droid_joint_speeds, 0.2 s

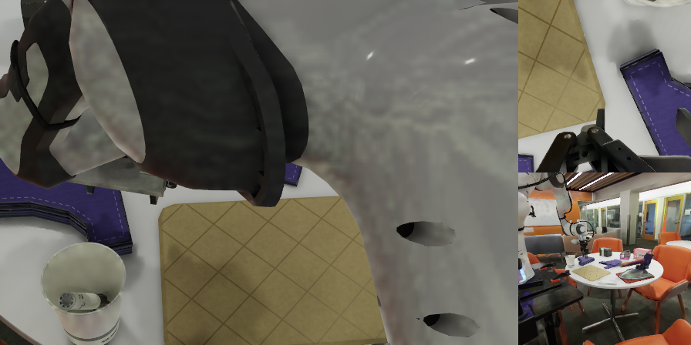R joints 29 44 -3 -109 1 154 36, 563 264 77, 3 -2 -100, 20 98 -2, 72. Camera -14 191 871, 60 -9 -79, -5 -100 8

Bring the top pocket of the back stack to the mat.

[0.02, 0.18, -0.14, 0.30, 0.19, -0.13, 0.50, 0.16]
